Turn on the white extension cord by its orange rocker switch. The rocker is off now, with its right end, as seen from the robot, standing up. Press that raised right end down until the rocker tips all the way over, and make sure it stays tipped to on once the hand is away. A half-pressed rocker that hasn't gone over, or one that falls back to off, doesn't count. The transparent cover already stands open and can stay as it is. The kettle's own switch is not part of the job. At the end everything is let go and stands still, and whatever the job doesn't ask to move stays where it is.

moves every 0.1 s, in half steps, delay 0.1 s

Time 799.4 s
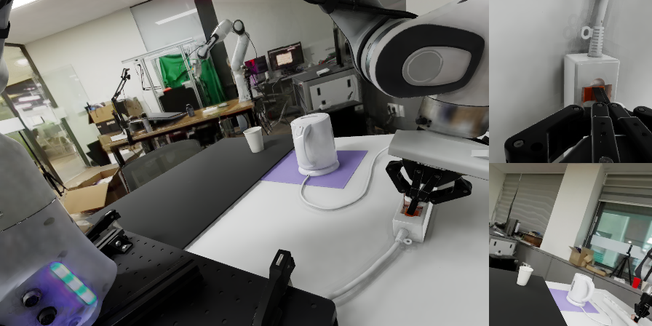C521 R559587350479596518428472564000e487442333

R500510500
R497510501
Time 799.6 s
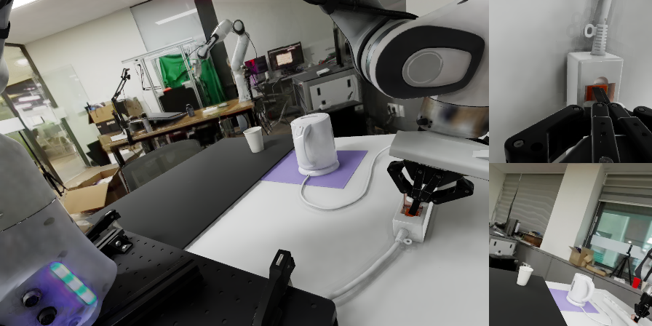C521 R560587350480596518428472564000e487442333

R496510500
R496510500
R496510500
R496510500
R496510500
R496510500
R496510500
R496510500
R496498500
R496486500
R496464500
R496442500
R496416500499500502540
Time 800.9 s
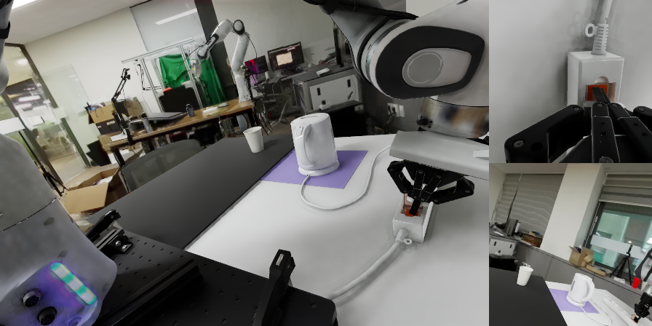C521 R560587350480596518428473564000e487442333

R494392499499500502540
R486384497498500504540
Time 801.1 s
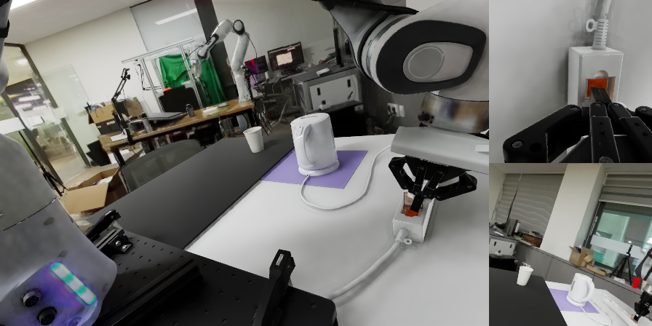C521 R562584351481596519427473563008e486441332

R477384492497500505540
R470396488496500507540
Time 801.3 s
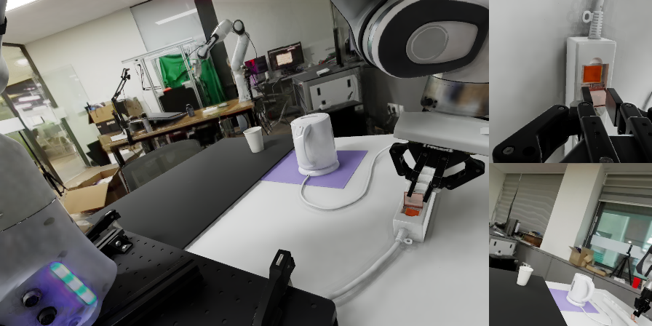C521 R563578351482596520427473563026e485438332

R465410486495502509540
R463426485494502508540
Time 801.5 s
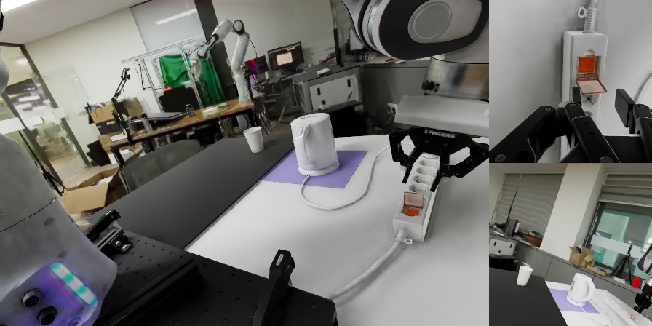C521 R564573352482596521426473562045e483435331

R465438486494502508538
R465450486494504508529
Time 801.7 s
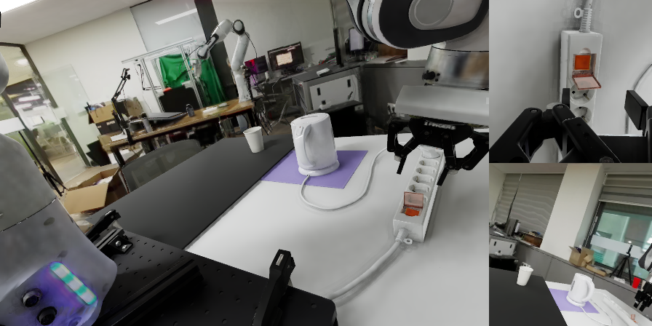C521 R564570352482596521426473562064e482433331

R466456486494504508520
R466460486493504510510
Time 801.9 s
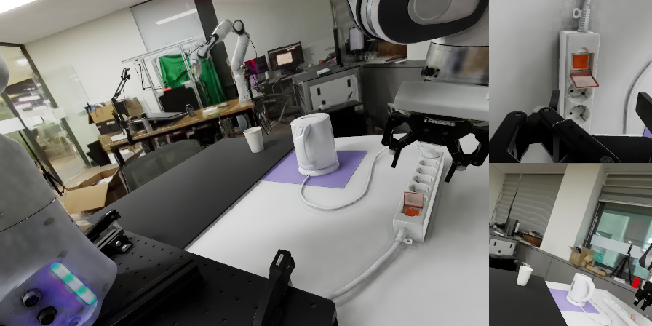C521 R563569352482596521426473562083e481432331

R466462486494504508500
R468462487494504508500
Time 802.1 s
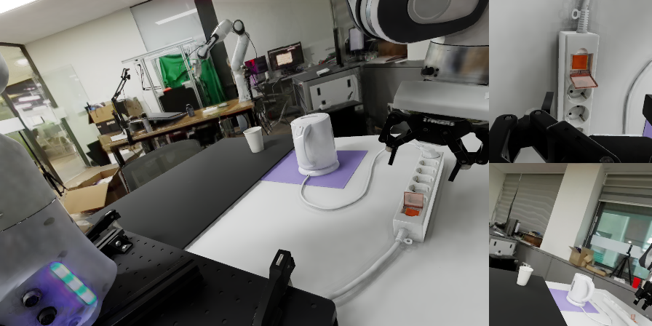C521 R563569351482596521426473562088e481431331

R476464489494502506500
R484470496
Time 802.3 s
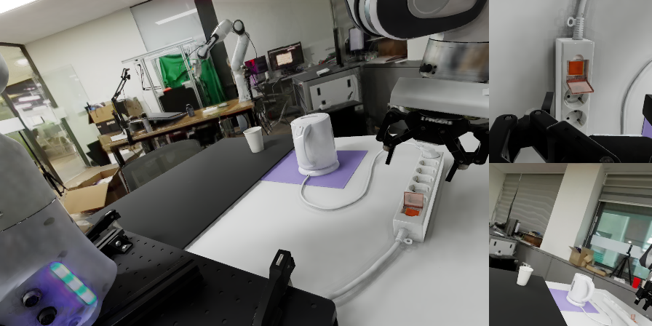C521 R561567350480596519427472563088e480430331

R491482500
R497494501
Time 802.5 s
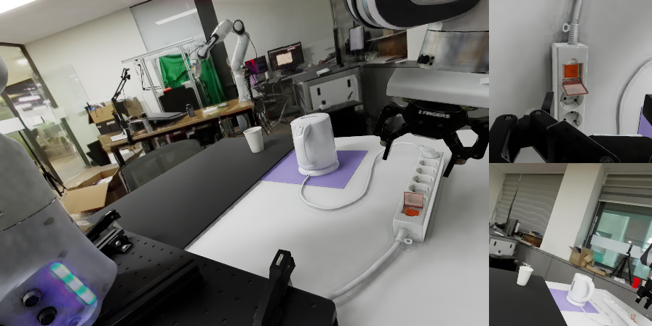C521 R559564350479596519428472563088e479428331

hold
R503508499
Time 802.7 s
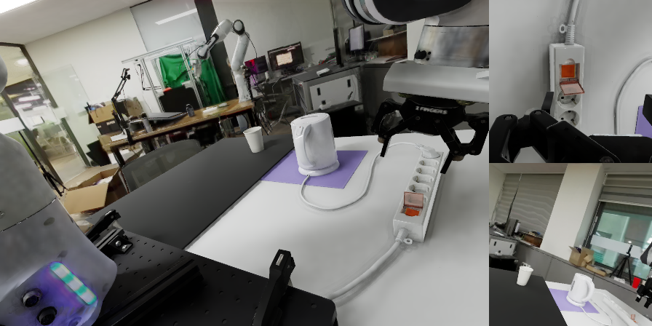C521 R559563350479596518428472564088e478427331

R505508498
R507506499
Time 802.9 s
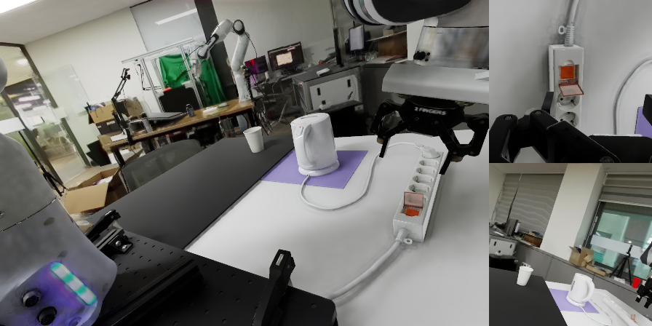C521 R558563350479596518428472564088e478427331

R509506500
R509506500
R509506500
R509506500
R509506500
R509504500
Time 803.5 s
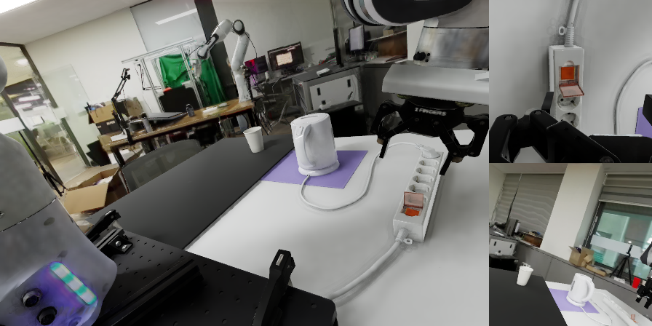C521 R558563350478596518428472564088e478427331

R506504501
R504502500
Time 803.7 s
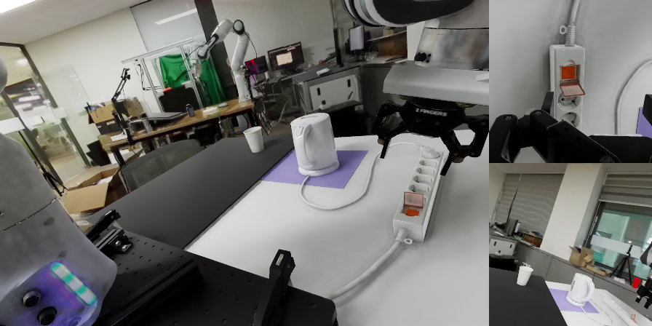C521 R559564350479596518428472564088e478427331

hold
hold
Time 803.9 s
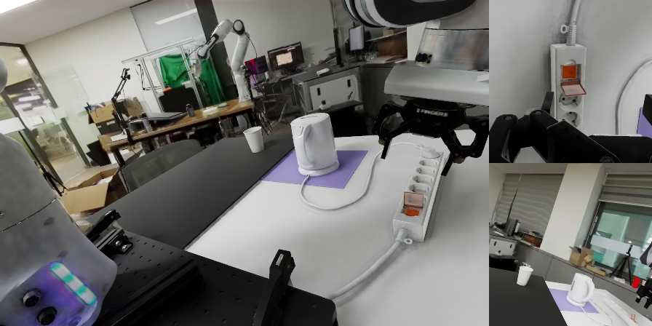C521 R559564350479596518428472564088e479428331

hold
hold
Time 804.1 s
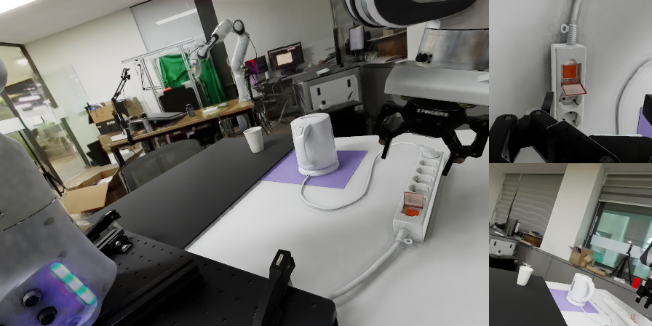C521 R559564350479596518428472564088e479428331

hold
hold
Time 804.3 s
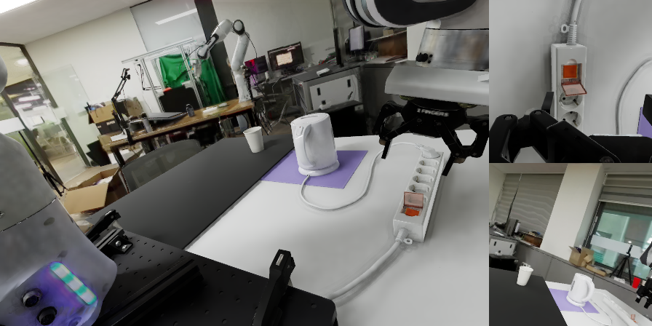C521 R559564350479596518428472564088e479428331

hold
hold
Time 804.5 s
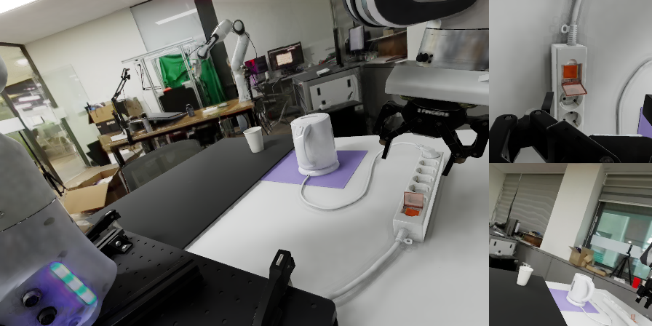C521 R559564350479596518428472564088e479428331

hold
hold
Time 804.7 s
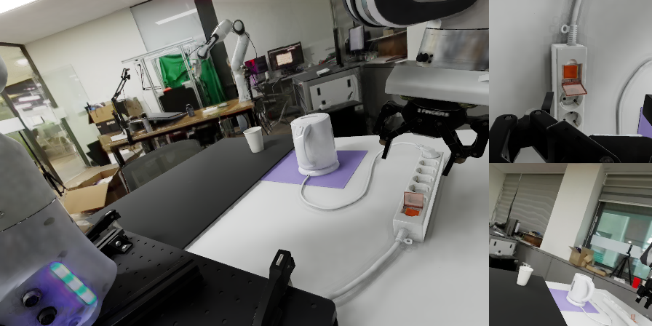C521 R559564350479596518428472564088e479428331

hold
hold
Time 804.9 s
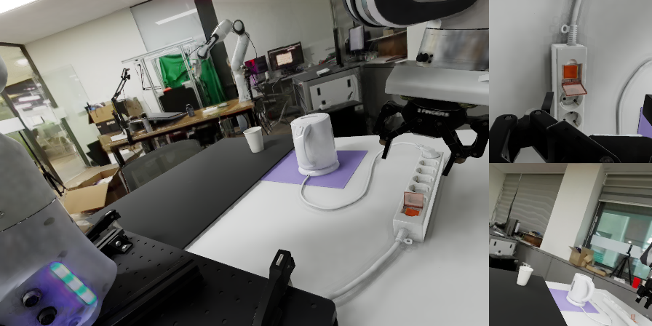C521 R559564350479596518428472564088e479428331

hold
hold
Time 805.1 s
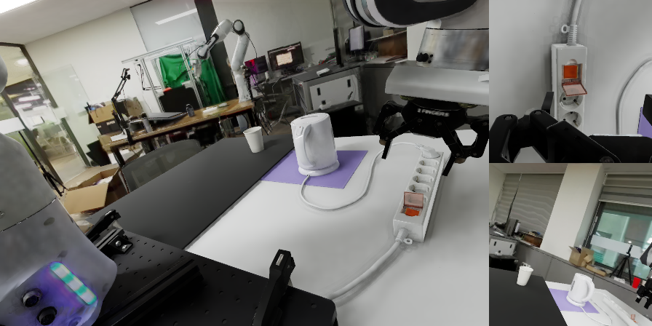C521 R559564350479596518428472564088e479428331

done
